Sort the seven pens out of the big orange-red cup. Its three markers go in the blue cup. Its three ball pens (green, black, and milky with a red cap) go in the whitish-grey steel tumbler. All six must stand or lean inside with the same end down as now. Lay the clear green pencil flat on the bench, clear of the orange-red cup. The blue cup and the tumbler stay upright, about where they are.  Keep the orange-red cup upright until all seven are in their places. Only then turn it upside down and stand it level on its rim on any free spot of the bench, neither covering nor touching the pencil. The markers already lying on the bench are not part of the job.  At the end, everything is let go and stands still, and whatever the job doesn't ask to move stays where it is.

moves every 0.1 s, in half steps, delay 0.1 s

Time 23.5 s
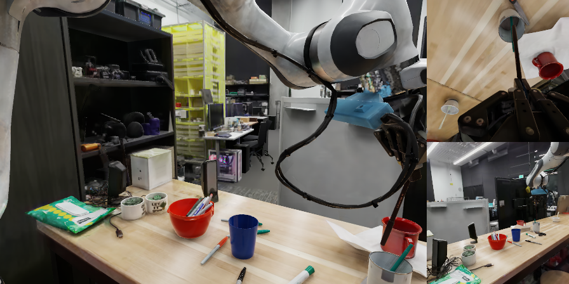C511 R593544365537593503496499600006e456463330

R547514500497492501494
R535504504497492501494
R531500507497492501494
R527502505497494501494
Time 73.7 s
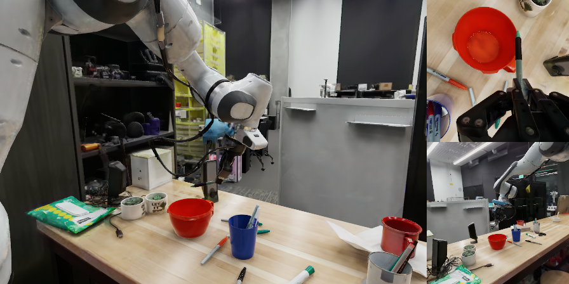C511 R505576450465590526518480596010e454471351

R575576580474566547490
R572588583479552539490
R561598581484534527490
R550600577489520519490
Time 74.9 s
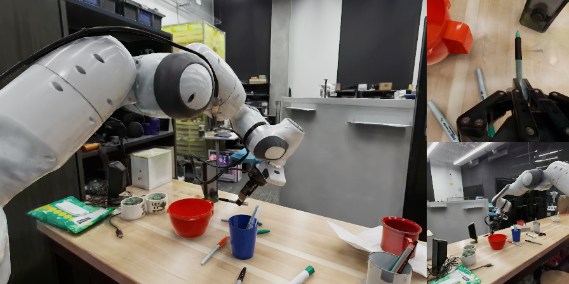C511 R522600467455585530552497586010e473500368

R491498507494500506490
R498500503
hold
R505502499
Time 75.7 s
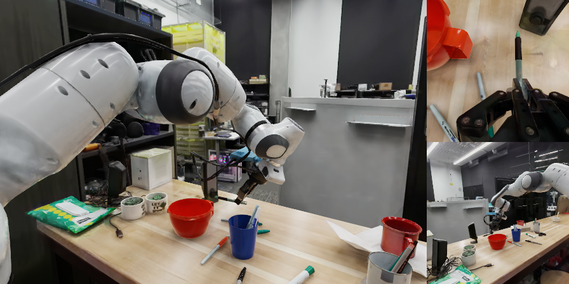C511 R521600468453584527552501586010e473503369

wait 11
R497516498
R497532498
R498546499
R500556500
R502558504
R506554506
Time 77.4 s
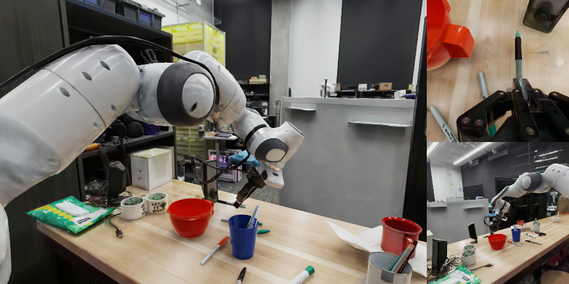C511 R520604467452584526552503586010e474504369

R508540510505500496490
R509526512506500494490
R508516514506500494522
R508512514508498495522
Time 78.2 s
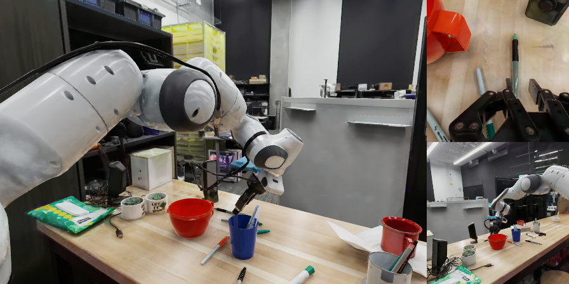C511 R520609467453584527551502586032e474506370

R513444498503498499500
R516414493503494499500
R497392486502472497500
R474382477500450493500
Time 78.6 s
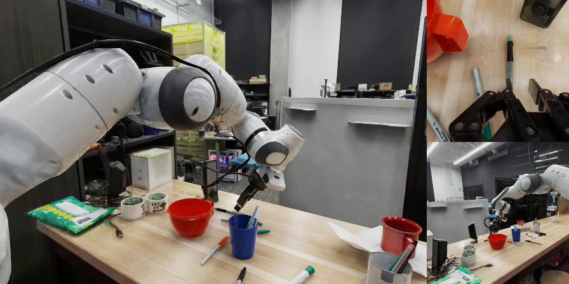C511 R522602468454584528549498587032e474504369

R454388472498428487500
R442398472498416485500
R437416474496410484500
R439430473496408484500
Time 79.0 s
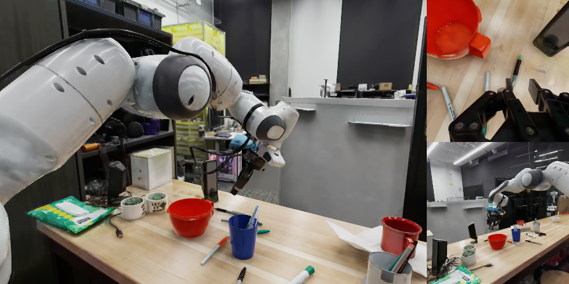C511 R514587466452587512514494599032e471500370

R445450471496406484500
R450466467497406482500
R455486466497408482510
R459498464497410482510
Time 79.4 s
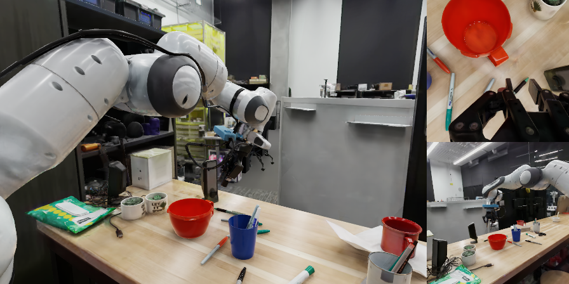C511 R505582465460591492467494594034e466499373

R464504462496420484511
R466508459494428487500
R478504459495446490500
R488500462496460491500
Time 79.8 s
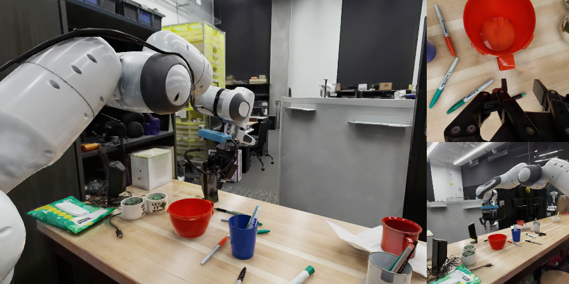C511 R499584464470593480438496578045e461498375

R500494469498476492500
R507492474497486493500
R509490477497492493500
R510490480499494495500
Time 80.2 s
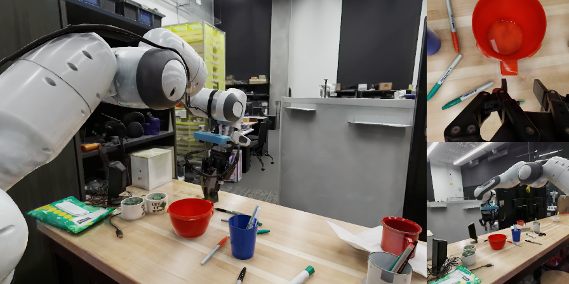C511 R497585462474593476428498570045e460496375

R509490482499496495500
R509490482499496495500
R505488484
R503492488
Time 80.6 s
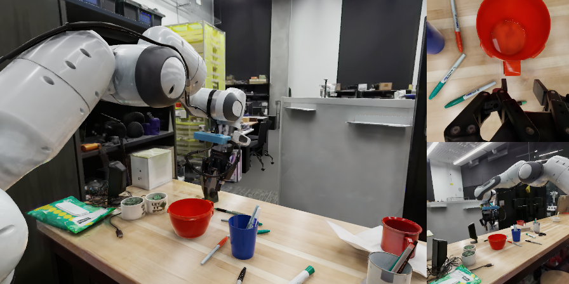C511 R498585460476594475427500568045e459494374

R501496494
hold
hold
R501504503
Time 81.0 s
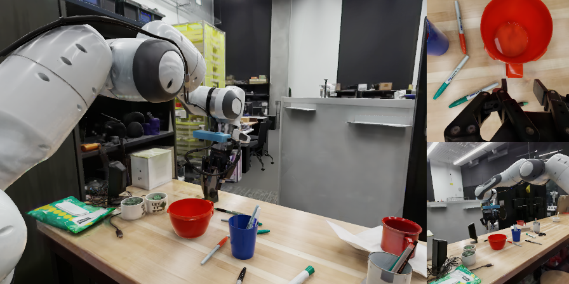C511 R498584459476594475427500568045e459493373

R501502503
R501502505
R502500504
R502500504
R502500504
R502500504
R502500504
R502500504
R502500504
R502500504
R502500504
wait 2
R499504502
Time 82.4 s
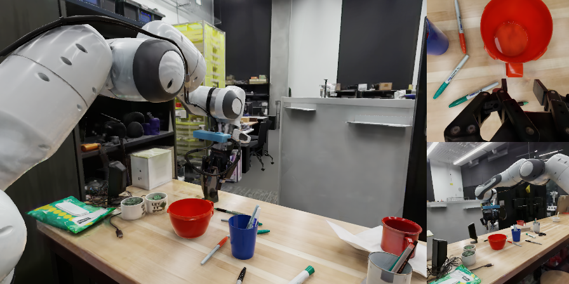C511 R498584459477594475427500568045e459493373

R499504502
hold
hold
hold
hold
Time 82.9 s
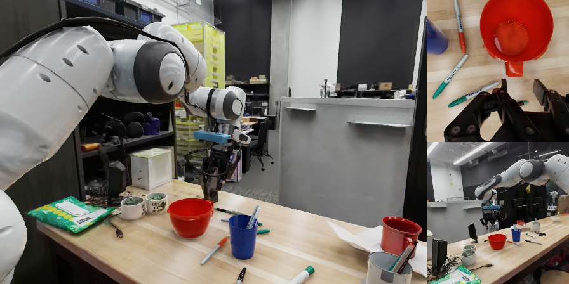C511 R499584460476594475427500568045e459494374

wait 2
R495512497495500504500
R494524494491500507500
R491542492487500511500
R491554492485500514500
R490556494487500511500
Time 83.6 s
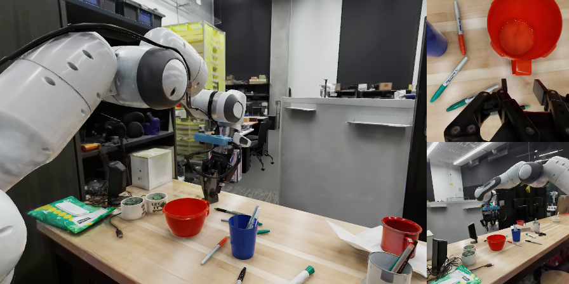C511 R497588458473592471427500568045e460497376

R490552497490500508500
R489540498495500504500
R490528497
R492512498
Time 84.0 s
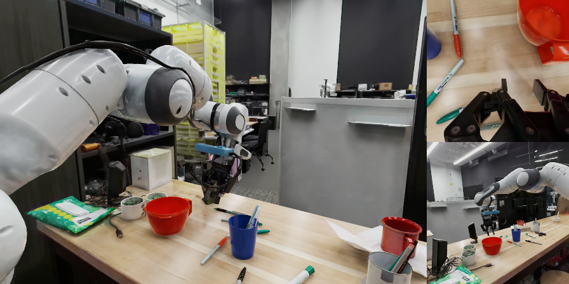C511 R496596457470590467427501568045e462503378

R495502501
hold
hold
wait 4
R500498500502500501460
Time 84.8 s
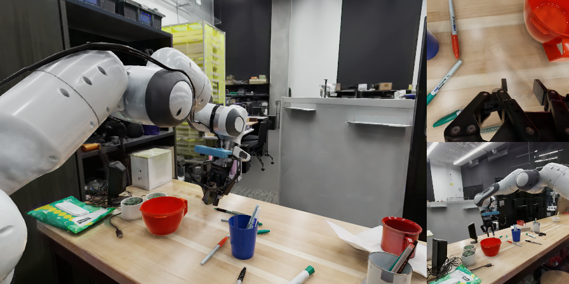C511 R496597457470589467426501568045e462504378

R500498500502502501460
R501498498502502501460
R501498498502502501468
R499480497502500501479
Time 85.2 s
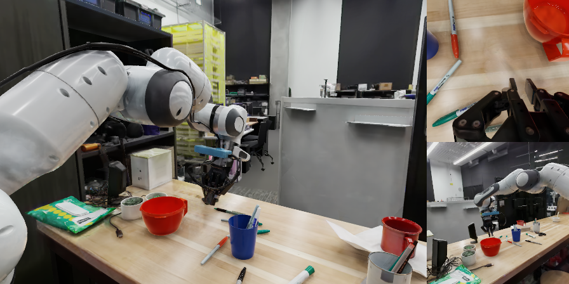C511 R496597458470590467426501568016e462504378

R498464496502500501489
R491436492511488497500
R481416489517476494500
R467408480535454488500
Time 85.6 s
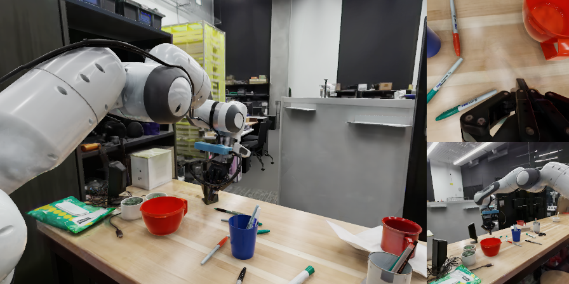C511 R497591459473592470424498565000e460498375

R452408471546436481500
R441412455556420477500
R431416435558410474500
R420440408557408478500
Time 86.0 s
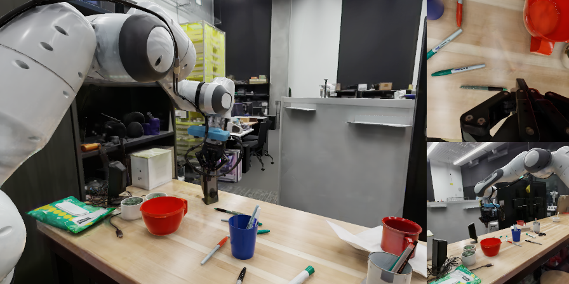C511 R494572468489599497407491535000e452479363

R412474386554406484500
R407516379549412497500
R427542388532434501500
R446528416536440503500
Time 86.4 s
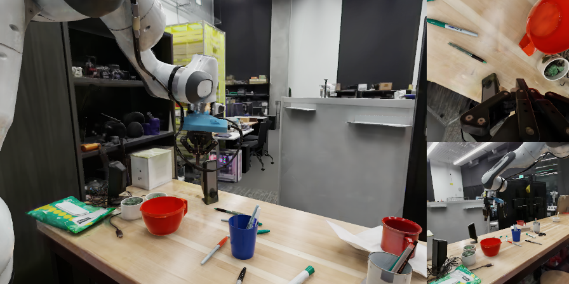C511 R484564461491597521401492494000e442463346

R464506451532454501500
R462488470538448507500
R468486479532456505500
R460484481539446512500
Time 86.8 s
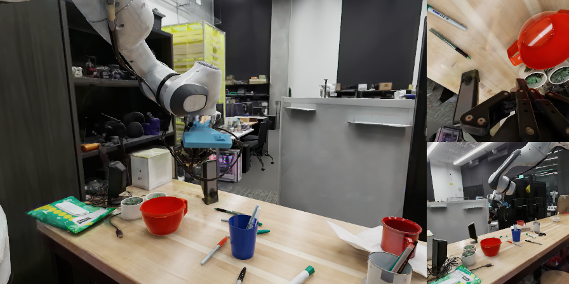C511 R479566454480592534406491468000e437459339

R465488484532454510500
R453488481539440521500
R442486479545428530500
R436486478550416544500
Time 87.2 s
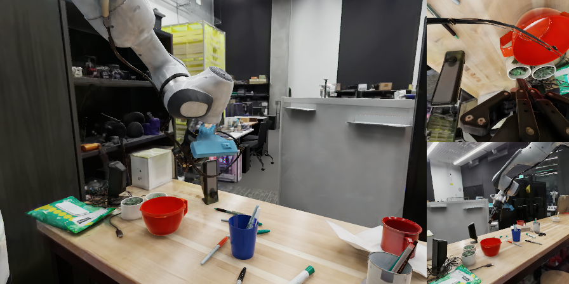C511 R473565451461581543420493441000e438459337

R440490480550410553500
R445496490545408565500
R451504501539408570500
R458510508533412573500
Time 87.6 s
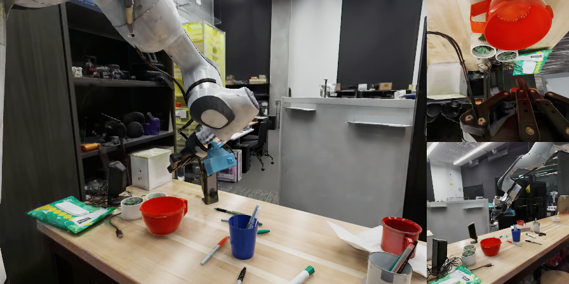C511 R462562445424557533455492411000e449465342

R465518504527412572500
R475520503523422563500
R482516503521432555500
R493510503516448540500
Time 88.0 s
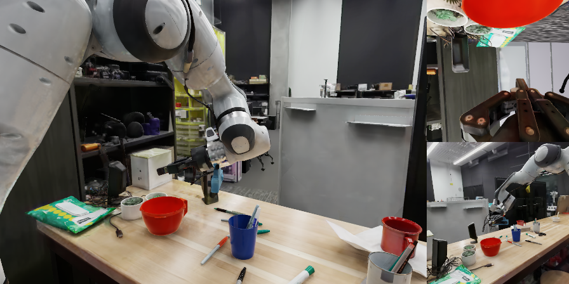C511 R455564444405529508489493401000e465479353

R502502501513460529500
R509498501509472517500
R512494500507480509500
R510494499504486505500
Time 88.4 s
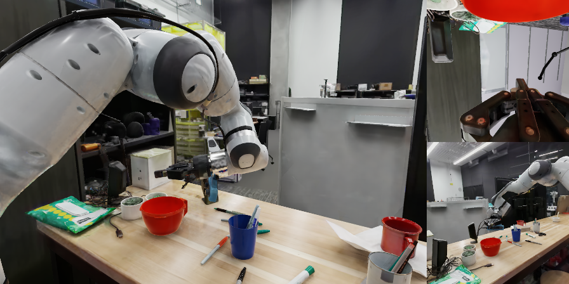C511 R453566444401515494505497400000e474492360

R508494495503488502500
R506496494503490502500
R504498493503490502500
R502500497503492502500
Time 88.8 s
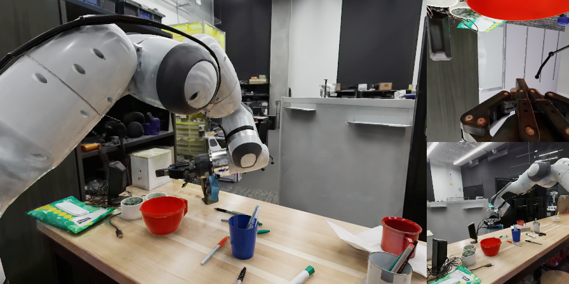C511 R454565444401515492508499400000e475494361

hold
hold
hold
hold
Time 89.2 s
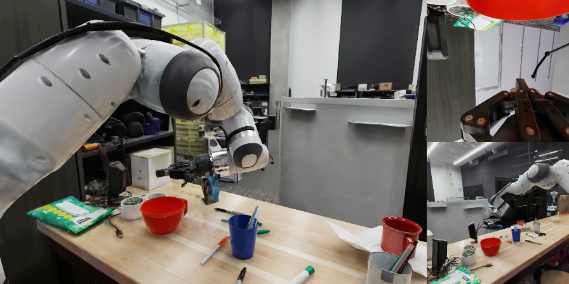C511 R454565444402514489511500401000e475496362

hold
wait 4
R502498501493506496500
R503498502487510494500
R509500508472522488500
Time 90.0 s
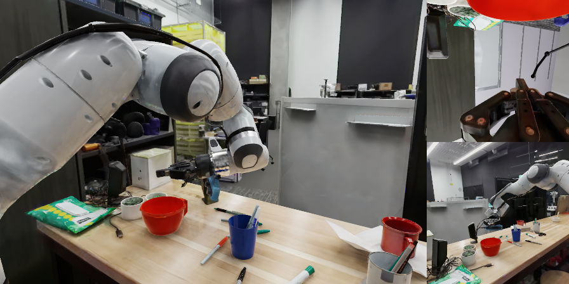C511 R455565444402513489511499401000e475496362

R512500514459534480500
R516502519447546473500
R515498521438554467500
R515496521432560466500
